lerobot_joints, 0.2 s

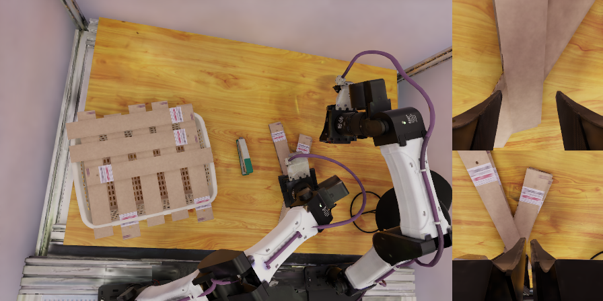R joints 11 126 128 -79 3 10, 433 -224 159, 23 -1 -97, 1 -100 1, 4. L joints -61 143 126 -51 -10 -74, 274 -190 36, 31 -24 -92, 22 -92 31, 56. Camera 302 198 827, 13 -19 -97, -2 -98 19
{"right_j1.pos": 11.0, "right_j2.pos": 125.9, "right_j3.pos": 127.6, "right_j4.pos": -78.7, "right_j5.pos": 2.8, "right_j6.pos": 10.5, "right_grip.pos": 5, "left_j1.pos": -60.6, "left_j2.pos": 143.3, "left_j3.pos": 125.9, "left_j4.pos": -51.2, "left_j5.pos": -9.5, "left_j6.pos": -74.2, "left_grip.pos": 66}

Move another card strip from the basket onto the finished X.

{"right_j1.pos": 11.0, "right_j2.pos": 125.9, "right_j3.pos": 127.6, "right_j4.pos": -78.7, "right_j5.pos": 2.8, "right_j6.pos": 10.5, "right_grip.pos": 5, "left_j1.pos": -60.6, "left_j2.pos": 142.8, "left_j3.pos": 125.7, "left_j4.pos": -51.2, "left_j5.pos": -9.6, "left_j6.pos": -74.1, "left_grip.pos": 67}
